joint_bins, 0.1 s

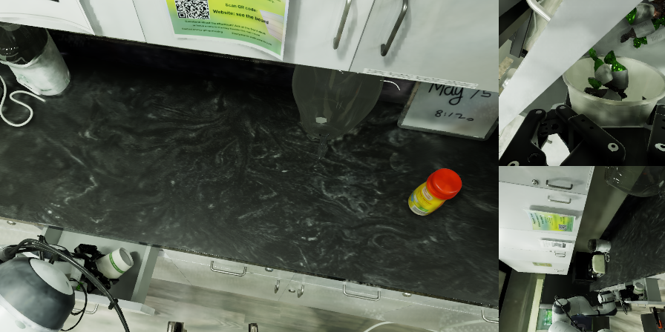R joints 55 43 -7 -121 -31 143 135, 366 299 -93, 13 -45 -88, 86 49 -12, 77. Camera 160 -94 1026, 44 0 -90, 1 -100 1

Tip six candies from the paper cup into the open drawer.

123 126 130 125 129 135 125 220
